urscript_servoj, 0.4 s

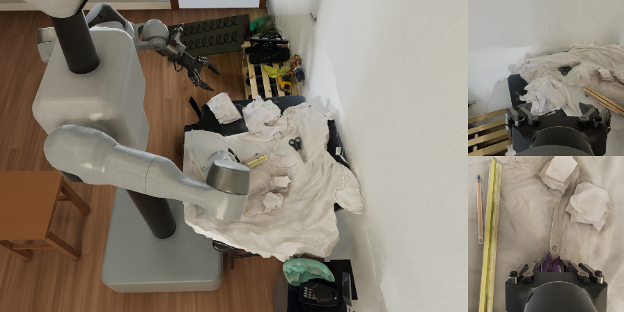R joints 29 71 -114 103 137 -5 35, 376 -63 17, 18 10 -98, 48 -88 0, 34. L joints 118 -68 -72 -136 -23 34 31, 290 338 241, 77 -20 -61, -27 -96 -2, 89. Camera 347 -623 1239, 1 52 -85, 100 -1 0
servoj([0.5063, 1.2315, -1.9817, 1.7989, 2.3855, -0.0864, 0.6091]) # right
rq_move(159) # right
servoj([2.0543, -1.1860, -1.2602, -2.3750, -0.3958, 0.5913, 0.5491]) # left
rq_move(0) # left

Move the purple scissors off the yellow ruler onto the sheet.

servoj([0.4964, 1.2234, -1.9723, 1.7948, 2.3795, -0.0916, 0.6130]) # right
rq_move(255) # right
rq_move(11) # left
